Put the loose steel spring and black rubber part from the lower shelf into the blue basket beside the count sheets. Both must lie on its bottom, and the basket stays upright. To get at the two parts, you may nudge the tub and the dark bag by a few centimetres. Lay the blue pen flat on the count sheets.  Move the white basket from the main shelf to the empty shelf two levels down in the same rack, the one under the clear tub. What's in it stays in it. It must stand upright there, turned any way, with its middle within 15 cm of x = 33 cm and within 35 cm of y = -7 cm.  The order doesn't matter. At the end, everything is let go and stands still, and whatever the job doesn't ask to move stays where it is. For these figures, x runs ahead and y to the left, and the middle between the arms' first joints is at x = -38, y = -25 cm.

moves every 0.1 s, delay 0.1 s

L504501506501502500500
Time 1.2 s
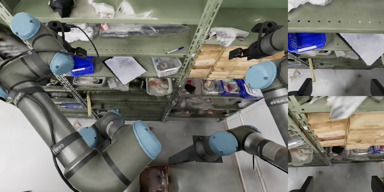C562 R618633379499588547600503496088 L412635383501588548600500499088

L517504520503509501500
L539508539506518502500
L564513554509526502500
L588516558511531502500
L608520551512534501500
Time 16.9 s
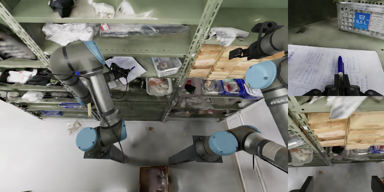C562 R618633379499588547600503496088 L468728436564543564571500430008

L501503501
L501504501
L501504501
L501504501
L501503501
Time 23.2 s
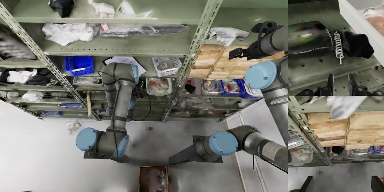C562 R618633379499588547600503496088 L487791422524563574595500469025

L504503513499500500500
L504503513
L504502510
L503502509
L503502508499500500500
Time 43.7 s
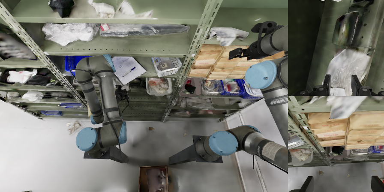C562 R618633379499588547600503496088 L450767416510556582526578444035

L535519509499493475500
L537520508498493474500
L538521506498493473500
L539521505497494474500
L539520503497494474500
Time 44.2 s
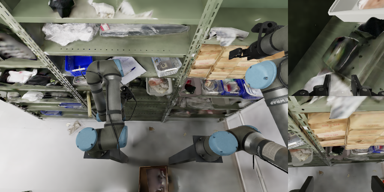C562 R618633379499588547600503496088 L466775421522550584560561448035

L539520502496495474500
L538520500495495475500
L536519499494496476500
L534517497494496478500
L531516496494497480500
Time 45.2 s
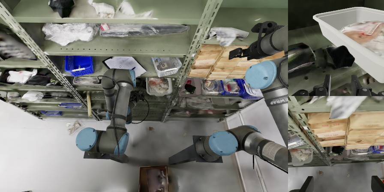C562 R618633379499588547600503496088 L494789421541540582588504453035

L505503498
L501501499
hold
hold
hold
L503502504500501500519
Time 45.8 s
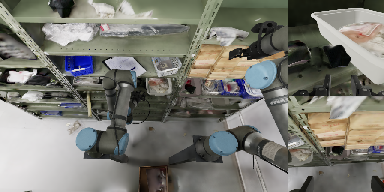C562 R618633379499588547600503496088 L496790420542539582589500454035

L506505509500501500519
L507505511500501500518
L507505511500501500505
L506505511
L507504511
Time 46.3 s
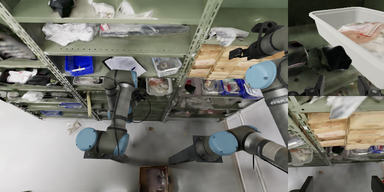C562 R618633379499588547600503496088 L498792424543539581588500453054

L507503510
L506503510
L506502511
L504501508
L504501507
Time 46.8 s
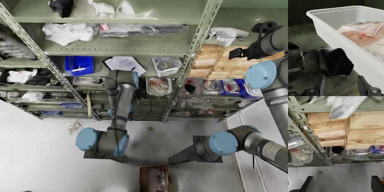C562 R618633379499588547600503496088 L500793428544539581588500453054

L504501507
L505501508
L504500507
L503500506
L503499505
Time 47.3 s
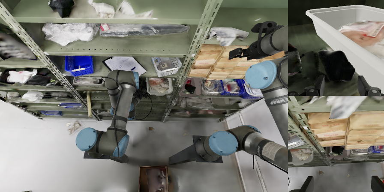C562 R618633379499588547600503496088 L502794431544539581588500453054

L503500505
L503500505
L503500505
L503500504
L502499503
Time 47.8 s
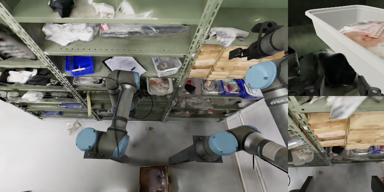C562 R618633379499588547600503496088 L503794433544539581588500453054

L502499503
L502499503
L502500504
L502500504
L502499504
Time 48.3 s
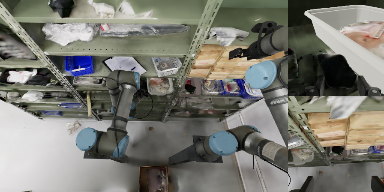C562 R618633379499588547600503496088 L504794434544539581588500453054

L502499503
L502499503
L502500503
L502500503
L502500503
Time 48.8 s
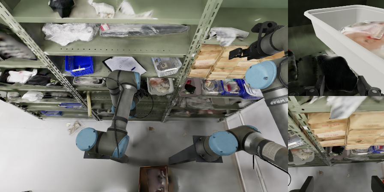C562 R618633379499588547600503496088 L504795435544539581588500453054

L502500502
L501500502
hold
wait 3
L500499500500501500460
L500499500500501500460
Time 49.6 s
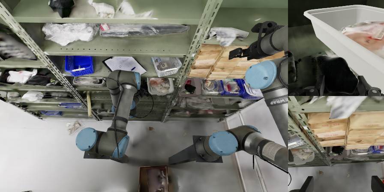C562 R618633379499588547600503496088 L505795436544539581588500453054

L500499500500500500460
L500500500500500500464
L500500500500500500474
L500500500500500500475
L500500500500500500475
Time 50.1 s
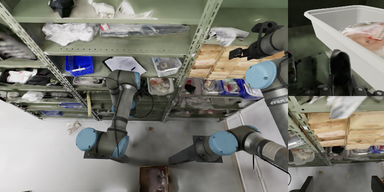C562 R618633379499588547600503496088 L505794436544539581588500452026

hold
hold
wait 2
L497498498
L495495497
L493493495
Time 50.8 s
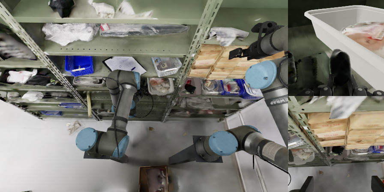C562 R618633379499588547600503496088 L504794436544539581588500452025

L493492496
L495495497
L497497500
hold
hold
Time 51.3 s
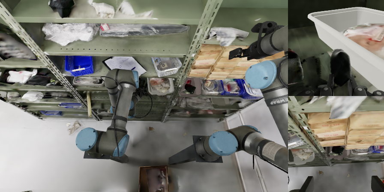C562 R618633379499588547600503496088 L502792434544539581588500452025

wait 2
L498499499500500502490
L493497497501501505490
L486494493501502510490
L479490489502504514490
L474486484502506518490
L469485481502507520490
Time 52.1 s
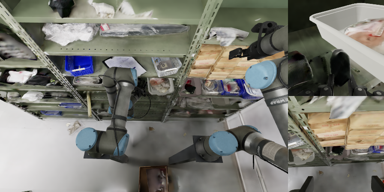C562 R618633379499588547600503496088 L497789431542544580585512449025

L467482477502508522490
L467480474502509522490
L468478471501510523490
L470478471501511521490
L473479471500510520490
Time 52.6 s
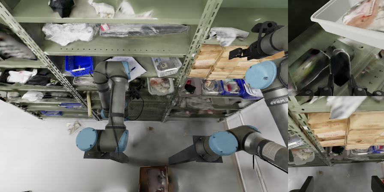C562 R618633379499588547600503496088 L483781420535556575568540439025

L477481473500510517490
L482482475500508515490
L486487481500507511490
L492491488500504507490
L496496495500502503490
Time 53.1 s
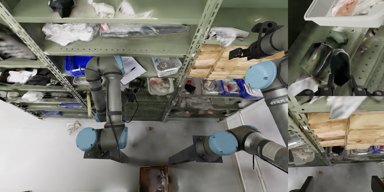C562 R618633379499588547600503496088 L474773409531564571548554431025

L500499498
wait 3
L496500501
L486496504501500501490
L469491509503501503490
L453485513505501506490
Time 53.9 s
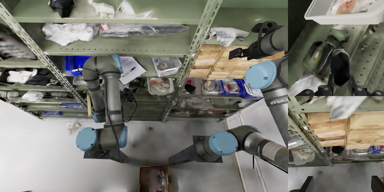C562 R618633379499588547600503496088 L470772409530564571546555430025

L439480516506502507490
L428475514507501509490
L419471511509501510490
L414468506510500511490
L412466501511500512490
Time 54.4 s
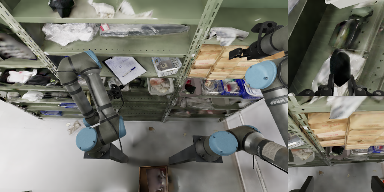C562 R618633379499588547600503496088 L440761414523560577537568436025

L413464495511500513490
L416464489511499514490
L423465485511498514490
L432469483510497513490
L444473484508497512490
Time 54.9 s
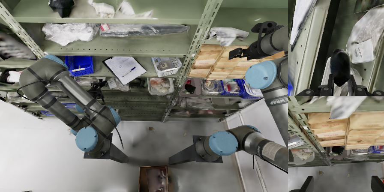C562 R618633379499588547600503496088 L403746409510550586521583449025

L458478486506498510490
L475486491504499506490
L489494495502500502490
L498499499
hold
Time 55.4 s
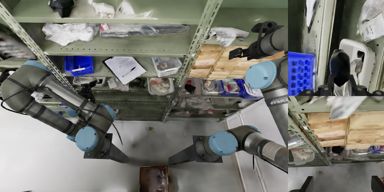C562 R618633379499588547600503496088 L389738404503544590513589456024

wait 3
L500497501501501502490
L501488504503504508490
L503476507507509516490
L506463509511513524490
L509455510514516529490
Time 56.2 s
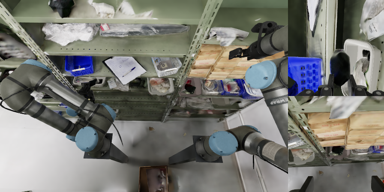C562 R618633379499588547600503496088 L389733406504540591499592460024

L512450509516517534490
L515449507516518536490
L517451505516517536490
L517454502515515534490
L517462500514513530490
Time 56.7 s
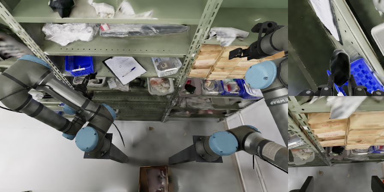C562 R618633379499588547600503496088 L396711409513523597444582488024

L515470499511510524490
L510482499507506515490
L504491500504503507490
L501498500
hold
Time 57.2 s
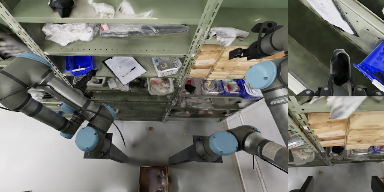C562 R618633379499588547600503496088 L401701409519515597422563505024

hold
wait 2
L489487498504498511490
L466457493512494537490
L450431487519490562490
L456435486516490559490
